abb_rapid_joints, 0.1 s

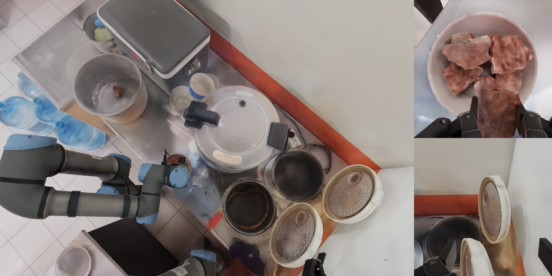R joints 43 -123 107 -122 -52 -31, 466 -377 569, 85 -2 -53, -1 -100 2, 87. L joints 39 -104 135 -113 -80 179, 329 182 109, 5 20 -98, 78 61 17, 38. Camera 365 30 1225, 15 15 -98, 71 -70 0
T_ROB_R: MoveAbsJ [42.6,-122.9,107.1,-122.4,-51.9,-31.0], vmax, fine, tool0;
T_ROB_R: g_MoveTo 87.1;
T_ROB_L: MoveAbsJ [39.1,-103.8,134.6,-113.4,-80.4,179.0], vmax, fine, tool0;
T_ROB_L: g_MoveTo 37.7;

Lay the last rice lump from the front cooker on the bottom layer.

T_ROB_L: MoveAbsJ [39.2,-103.4,134.8,-114.0,-80.4,178.9], vmax, fine, tool0;
T_ROB_L: g_MoveTo 38.0;
